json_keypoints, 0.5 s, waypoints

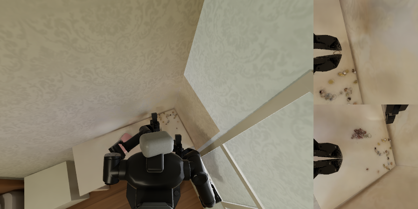R 289 -179 81, 61 4 -79, 6 -100 0, 0. L 492 11 66, 66 10 -74, 15 -99 0, 8. Camera -84 9 1430, 48 -2 -88, 0 -100 2
{"right": {"points": [215.5, -182.9, 175.7, 288.2, -168.7, 80.7, 289.4, -188.7, 80.7]}, "left": {"points": [412.1, -1.6, 154.7, 493.7, -2.9, 65.6, 489.4, 24.7, 65.7]}}

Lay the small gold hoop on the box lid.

{"right": {"points": [215.5, -182.9, 175.7, 288.2, -168.8, 80.7, 289.4, -188.7, 80.8]}, "left": {"points": [280.8, 167.0, 176.3, 360.9, 153.0, 87.4, 361.6, 175.2, 87.3]}}
